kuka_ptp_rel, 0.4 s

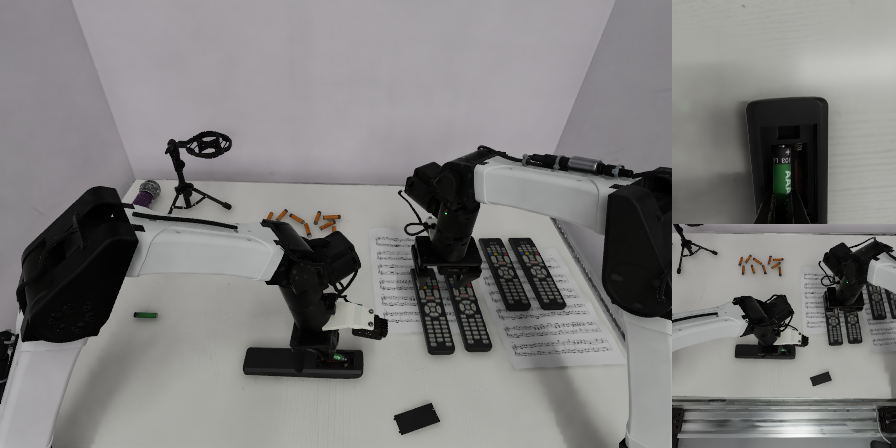R joints 33 117 97 -68 2 32, 336 -184 93, 4 -1 -100, -4 100 -1, 62. L joints -56 121 89 -46 10 37, 225 16 38, -4 -25 -97, -100 8 2, 9. Camera -176 7 670, 76 0 -65, 1 -100 2

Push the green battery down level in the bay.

R: GRIP(61.5)
L: PTP_REL {A1 0.00, A2 -0.17, A3 -0.23, A4 0.27, A5 -0.11, A6 -0.01}
L: GRIP(24.4)
